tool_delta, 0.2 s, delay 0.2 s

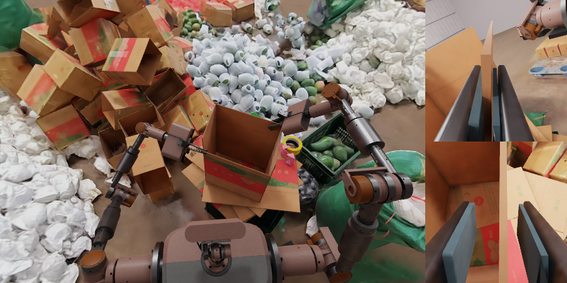R 246 809 635, -62 74 26, 39 1 92, 24. L -43 828 520, 91 -1 -41, -36 47 -81, 3. Camera 1940, -1 83 57, 100 1 0

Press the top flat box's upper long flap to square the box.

R500501500500500500476 L501500500500500500497
